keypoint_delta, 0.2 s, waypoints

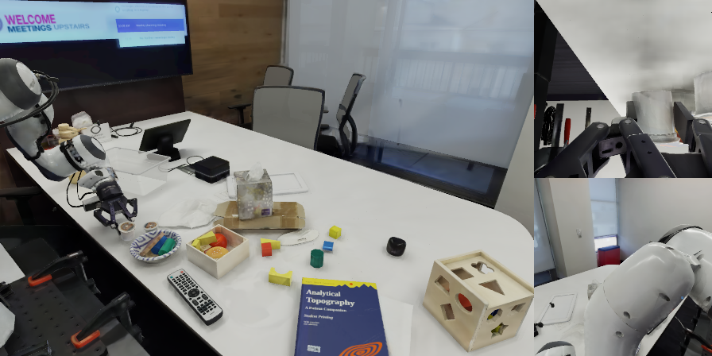R -455 593 880, 51 61 -61, 76 1 64, 39. Camera 642, 0 43 90, 100 1 0

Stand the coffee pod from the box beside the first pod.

R501517502527502525468502475
